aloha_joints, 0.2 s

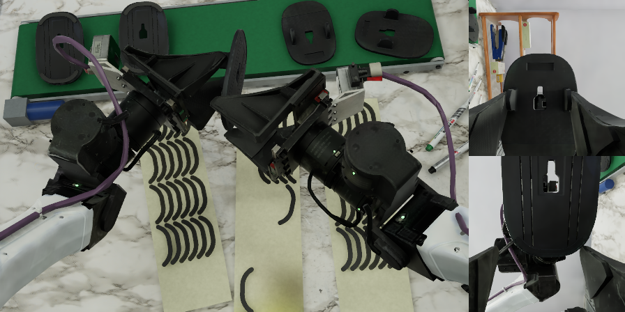R joints 46 90 46 43 -3 86, 303 69 244, 66 75 -2, 3 -6 -100, 87. L joints -16 85 34 55 22 -93, 374 97 233, 78 -63 4, -2 3 100, 65. Camera 4 0 852, 38 10 -92, 4 -99 -9
[-0.283, 1.492, 0.596, 0.952, 0.390, -1.617, 0.74, 0.810, 1.572, 0.799, 0.742, -0.049, 1.502, 0.99]

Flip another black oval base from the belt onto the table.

[-0.284, 1.491, 0.598, 0.950, 0.390, -1.614, 0.58, 0.801, 1.604, 0.829, 0.712, -0.058, 1.481, 1.00]
